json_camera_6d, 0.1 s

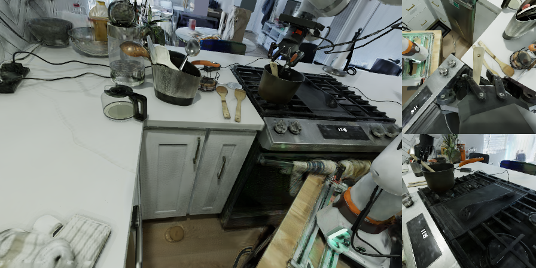R 311 -269 813, -46 86 21, -73 -50 46, 49. Camera 447, 16 -76 -63
{"arm": {"position": [0.311, -0.269, 0.813], "rotation": [-0.507, -0.058, -0.860, -0.731, -0.500, 0.464], "gripper": 0.049}}

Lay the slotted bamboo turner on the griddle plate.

{"arm": {"position": [0.309, -0.261, 0.813], "rotation": [-0.513, -0.036, -0.857, -0.721, -0.524, 0.453], "gripper": 0.048}}
